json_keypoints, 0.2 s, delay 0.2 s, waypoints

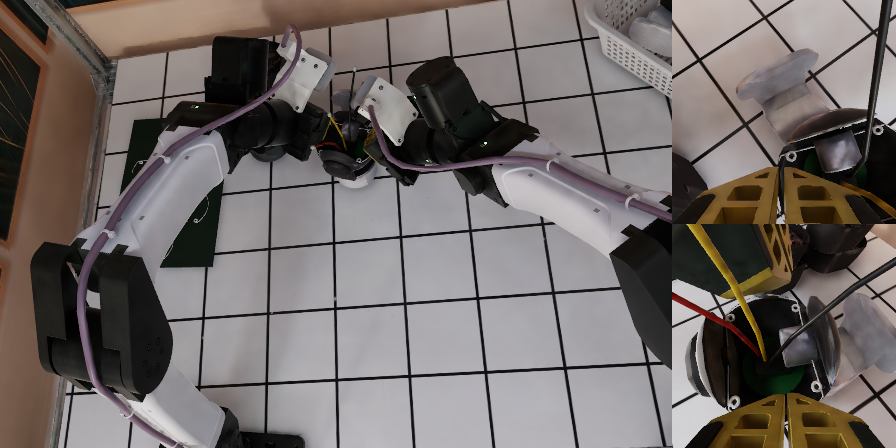R 420 120 111, 35 74 -57, 91 -42 0, 0. L 448 200 124, 51 -32 -80, -52 -85 0, 0. Camera -10 -20 877, 36 22 -91, 8 -98 -20
{"right": {"points": [377.7, 31.1, 179.0, 410.5, 124.7, 110.8, 428.7, 116.3, 110.8]}, "left": {"points": [386.9, 237.6, 220.5, 442.8, 191.2, 124.5, 453.3, 208.3, 124.5]}}

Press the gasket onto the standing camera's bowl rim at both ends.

{"right": {"points": [378.2, 32.6, 169.3, 408.8, 125.5, 99.2, 427.0, 117.2, 99.0]}, "left": {"points": [389.6, 239.1, 197.0, 439.2, 193.0, 97.4, 449.7, 210.1, 96.7]}}
